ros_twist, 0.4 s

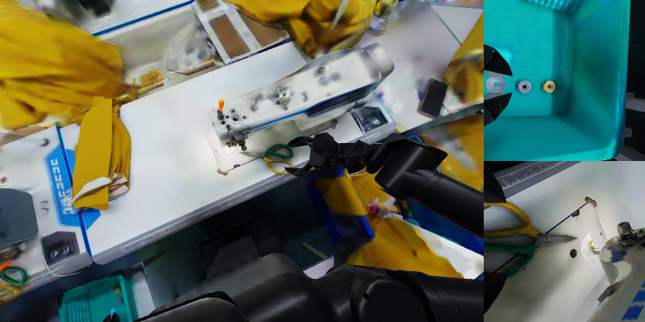R 281 -320 52, 39 59 -71, 83 -55 0, 77. L -18 571 -225, 50 0 -87, 0 -100 0, 19. Camera 204 -117 699, 19 -8 -98, -40 -92 0

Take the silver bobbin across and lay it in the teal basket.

right_twist: {linear: {x: 0.015, y: 0.017, z: -0.016}, angular: {x: 0.00, y: 0.01, z: 0.02}}
right_gripper: {position: 0.052}
left_twist: {linear: {x: -0.002, y: -0.001, z: -0.054}, angular: {x: 0.00, y: 0.00, z: 0.00}}
left_gripper: {position: 0.000}
